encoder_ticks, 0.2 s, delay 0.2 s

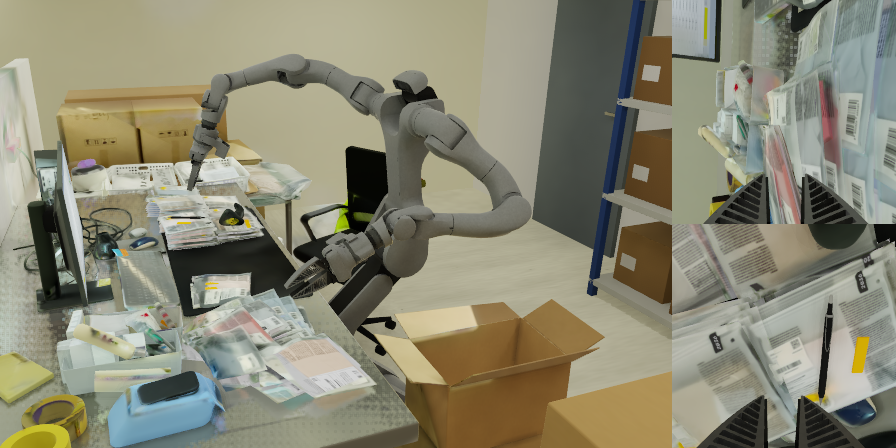R joints 41 -49 -154 -58 -32 54 19, 372 -520 198, 32 -12 -94, 35 94 0, 23. L joints 131 29 -16 -142 57 15 -31, 226 334 136, 90 -1 -44, -44 -6 -90, 25. Base. Camera 616 1715 841, -33 -88 -34, -94 35 0
2517,1496,297,1388,1681,2657,2267,23,3543,2376,1862,430,2692,2216,1697,25,0,0,2048

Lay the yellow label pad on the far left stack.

2525,1467,322,1394,1643,2685,2268,23,3543,2376,1862,430,2692,2216,1697,26,0,0,2048
